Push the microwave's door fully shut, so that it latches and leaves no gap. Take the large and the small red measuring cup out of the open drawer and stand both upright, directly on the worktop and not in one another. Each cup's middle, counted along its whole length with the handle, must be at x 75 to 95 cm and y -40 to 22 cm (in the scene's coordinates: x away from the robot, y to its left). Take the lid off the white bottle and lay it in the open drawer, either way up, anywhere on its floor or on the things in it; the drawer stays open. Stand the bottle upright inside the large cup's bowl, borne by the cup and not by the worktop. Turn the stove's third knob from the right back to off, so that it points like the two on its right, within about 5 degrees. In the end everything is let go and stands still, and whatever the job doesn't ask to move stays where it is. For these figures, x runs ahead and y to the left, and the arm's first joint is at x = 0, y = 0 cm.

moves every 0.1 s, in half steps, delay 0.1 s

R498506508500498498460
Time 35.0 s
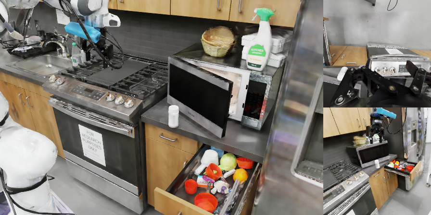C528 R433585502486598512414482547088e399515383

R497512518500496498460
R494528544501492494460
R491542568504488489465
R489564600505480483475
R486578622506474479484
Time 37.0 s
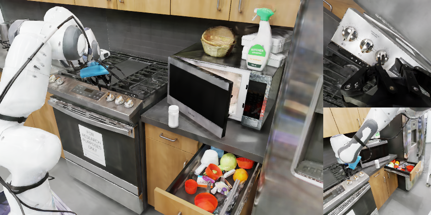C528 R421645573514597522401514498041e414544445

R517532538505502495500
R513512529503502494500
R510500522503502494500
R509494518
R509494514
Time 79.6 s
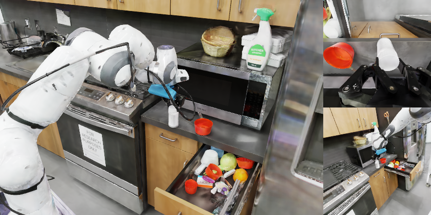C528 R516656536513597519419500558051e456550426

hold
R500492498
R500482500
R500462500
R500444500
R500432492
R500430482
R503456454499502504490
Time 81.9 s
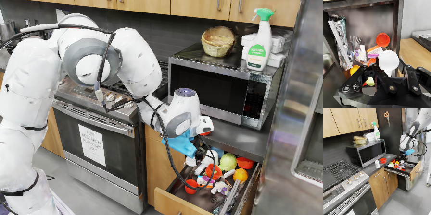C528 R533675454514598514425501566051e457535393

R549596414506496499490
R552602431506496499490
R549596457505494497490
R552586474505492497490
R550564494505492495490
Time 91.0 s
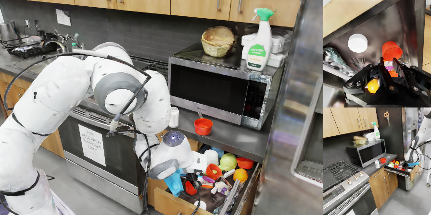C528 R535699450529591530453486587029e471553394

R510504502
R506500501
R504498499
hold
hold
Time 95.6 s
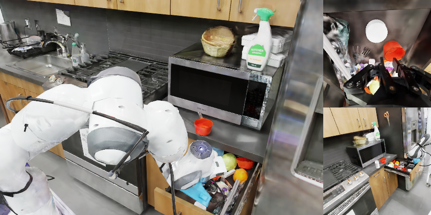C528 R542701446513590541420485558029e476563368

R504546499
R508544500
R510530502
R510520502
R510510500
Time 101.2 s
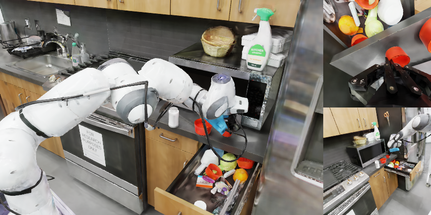C528 R582666500529591531452486586006e475570413

R499510504
R501520506
R503532507
R507540507
R507538505
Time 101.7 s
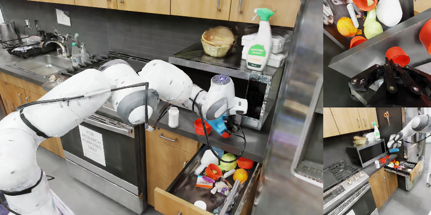C528 R581669501528591531452486587006e475571414

R509532504
R512520502
R512508502
R510504500501498496523
R508504500501498496523
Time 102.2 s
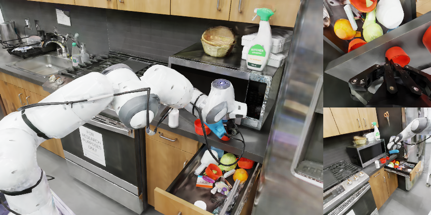C528 R581673502527591531453485587006e476575415

R506504499501498496523
R506504499501498496514
R506504499501498496505
R506502499
R504502501
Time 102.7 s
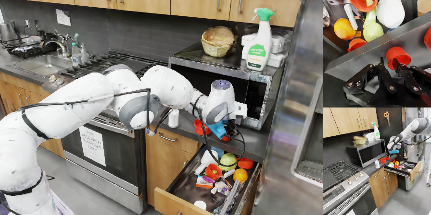C528 R582674501528591531453485587029e476575415

hold
hold
hold
hold
hold
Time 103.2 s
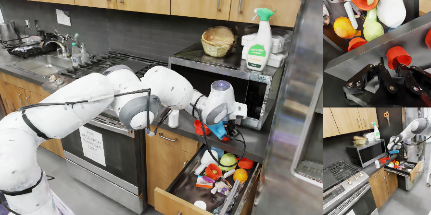C528 R582674502529591531452486586029e476575415

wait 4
R500488500
R500476500
R498442500
R496410499
R477378504497496504540
R455360510495494505540
R411380525491486506540
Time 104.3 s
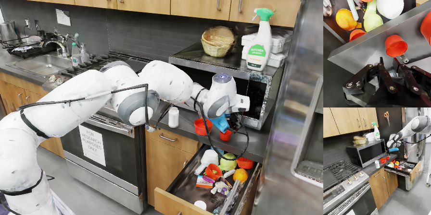C528 R585662503531589532451486586036e474571415

R373408536486480508537
R334450547484472507528
R313476551480468506519
R303490549478466506510
R303492547479466504500
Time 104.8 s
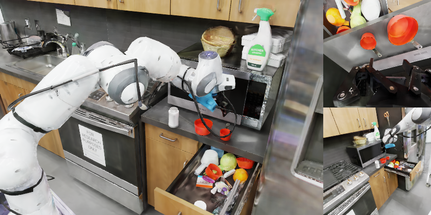C528 R565648517526591532439489579077e466557417

R308490542477464502500
R313488539478464500500
R327492531478468500500
R340496526478472500500
R371510513482478499500
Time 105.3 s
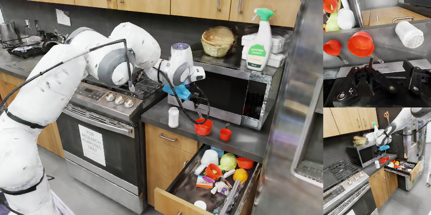C528 R533647533518594529424494565077e457548422

R395522506486486497500
R428526492488494498500
R452522485490498498500
R476510479494502497500
R488502477495504495500
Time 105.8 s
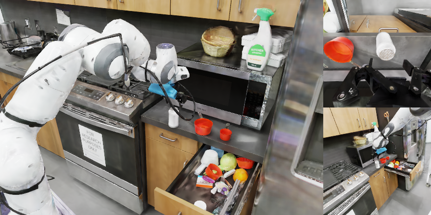C528 R516652538514596526418497557077e452546426

R494498478497504495500
R492496480497504495500
R489496482497504495500
R490496480496504497500
R489494482
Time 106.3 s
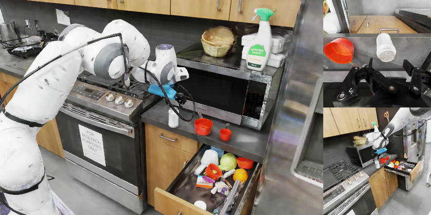C528 R516652537515596525418498558077e452546426

R493492484
R498494489
R499496494
hold
hold
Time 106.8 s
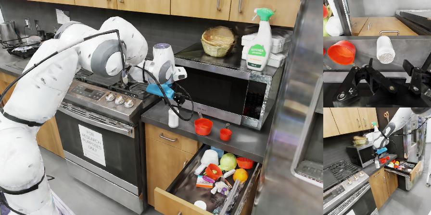C528 R515651535516596524419499559077e451544425

R502502502
R501502504
R501502504
R501502504
R501502504
R501502504
R501502504
R501502504
R501502504
R501502504
R499502504
R499502504
R499502504
R501512506
R503520507
R506538509
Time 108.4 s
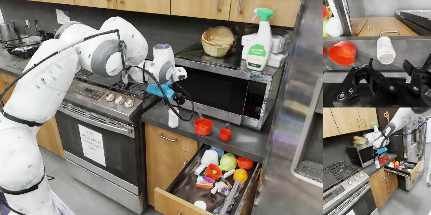C528 R515652535516596524419499559077e451545425

R510552512
R512556513498498498500
R514552511
R513540509
R511530508
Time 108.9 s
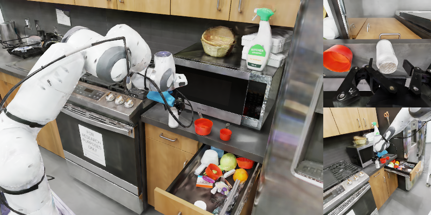C528 R515661536515596524418498558077e454549426

R509516506
R509506506
R509500504
R509498504
R507500503499502496460
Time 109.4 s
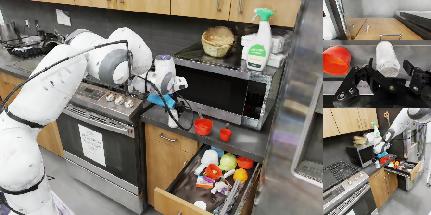C528 R515664536515596525418498558077e455551428

R508500502499502496460
R506500503498502498460
R504500501498502498460
R502500500500502500460
R500500500500502500460
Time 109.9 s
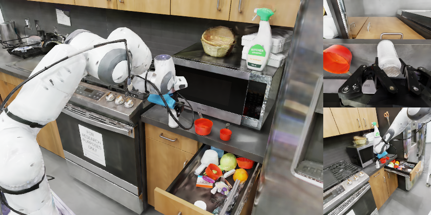C528 R516664537517596524418500558053e454551429

R500500498500502500460
R500500498500500500460
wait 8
R500488498
R500476498
R502440498
R503404496
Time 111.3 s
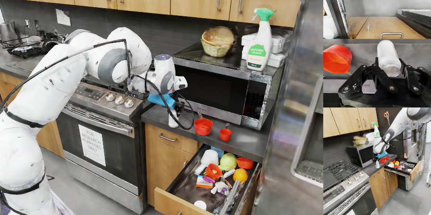C528 R516663537517596524419500558052e454550428

R521384486498502502490
R536378474
R572410457499506506490
R601444444501506506490
R620478440501508506490
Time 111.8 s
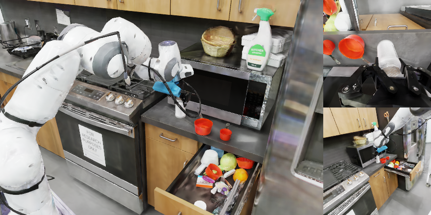C528 R526647533521595523421502561052e453546425

R625498443500508508490
R610508460500506508490
R592510477502504509490
R562506496505502507490
R540500504505500507490
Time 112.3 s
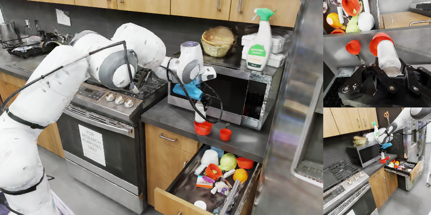C528 R549647520522595520425503567052e459551422

R516496511503498507490
R504494513503496507490
R495492513503496507490
R491492513503496507490
R491492513503496507490
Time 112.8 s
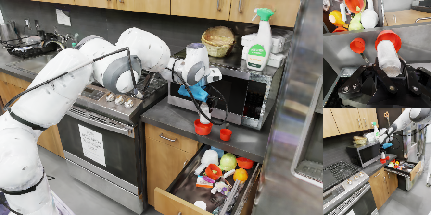C528 R554647520522595520426503567052e462554422

R489492512503496507490
R492494511503498507490
R495496507
R497500506
hold
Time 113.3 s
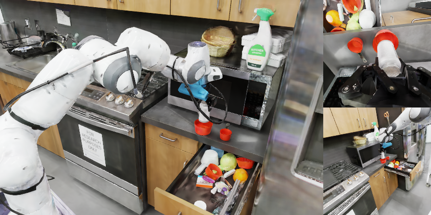C528 R553646521519596522425500566052e462554423

hold
hold
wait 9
R502506500
R504516503
R507536505
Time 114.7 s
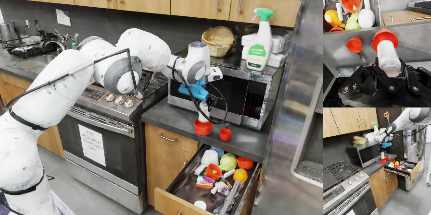C528 R553647522519596522425499566052e462555423

R510552510
R512562511
R514564513
R514554513
R514542513502498492490
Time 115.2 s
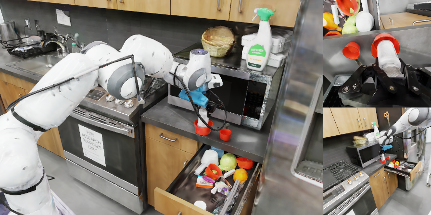C528 R553656521516596521426497567052e464559424

R512530511500498492490
R513524509500498492490
R513520507498498491490
R515520505498498491490
R515514505498498489490
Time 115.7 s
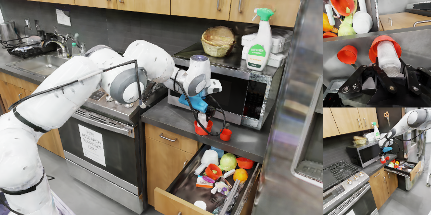C528 R552661522515596522426496567052e465562425

R515510505500498490490
R516506503500498490490
R514504503498498491490
R512504500498498491520
R512504502498498491520
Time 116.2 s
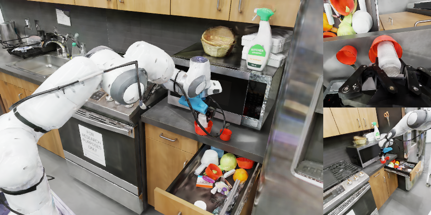C528 R553663523516596523426497567052e465563425

R512504502498498491520
R506504501497500495514
R502506498498500498505
R502504498
R502504498
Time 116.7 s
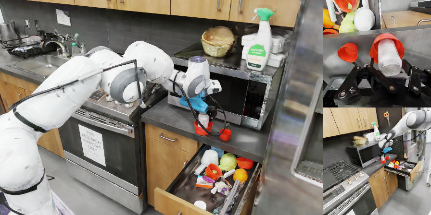C528 R554662523519596522425500566072e465563426

R500504498
hold
hold
hold
hold
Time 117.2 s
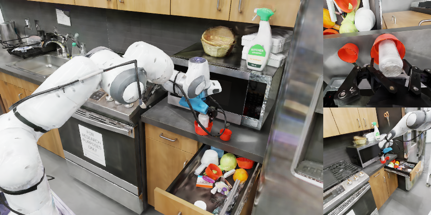C528 R554663523519596522425500566072e465563426

hold
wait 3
R500488500
R500478500
R498448500
R496422497
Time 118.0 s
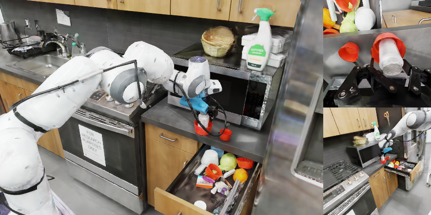C528 R555662523520595522425500566072e465563426

R483392480498500502516
R470374464497500506516
R454380434497500506514
R436394408497498507505
R426422398496498509500
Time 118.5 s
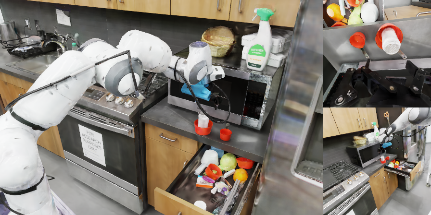C528 R557643522523594523426502567088e462555423

R422442399496496509500
R429462417496496509500
R437474437497494507500
R447486459499494506500
R456492473499494506500
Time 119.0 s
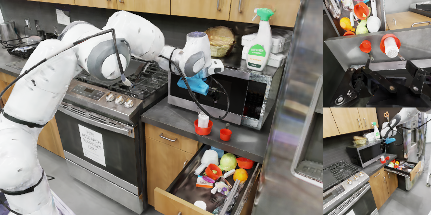C528 R552634509522595521427501568088e456542414

R463496483501494504500
R468496486501494504500
R472496488501494504500
R474494489501494504500
R478494490
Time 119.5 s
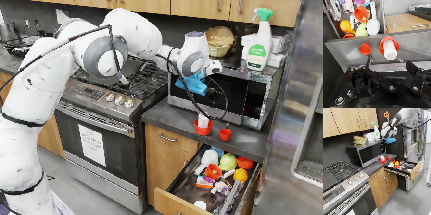C528 R549634508520596521426501568088e454540413

R483494491
R489498494
R494500497
hold
R504504503
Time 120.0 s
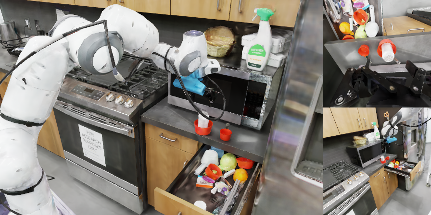C528 R546632506519596522425500566088e452537412

R503502505
R505502505
R505502505
R505502505
R505502505
R505502505
R505502505
R505502505
R505502505
R505502505
R503502505
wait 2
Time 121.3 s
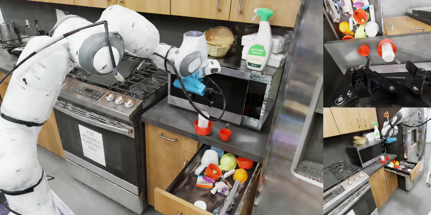C528 R547633506519596522425500566088e452537412

hold
hold
hold
hold
hold
